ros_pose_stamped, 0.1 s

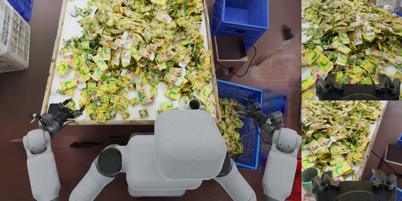R 298 -444 262, 75 31 -58, 38 -93 -1, 88. L 302 453 260, 77 -30 -57, -37 -93 -1, 88. Camera 5 52 1214, 30 0 -95, -1 -100 0
right_pose: {position: {x: 0.2978, y: -0.4436, z: 0.2624}, orientation: {x: -0.872, y: -0.170, z: -0.450, w: 0.091}}
right_gripper: {position: 0.0878}
left_pose: {position: {x: 0.3019, y: 0.4529, z: 0.2602}, orientation: {x: 0.869, y: -0.170, z: 0.457, w: 0.082}}
left_gripper: {position: 0.0878}

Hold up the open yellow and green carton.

right_pose: {position: {x: 0.2998, y: -0.4427, z: 0.2632}, orientation: {x: -0.872, y: -0.170, z: -0.450, w: 0.091}}
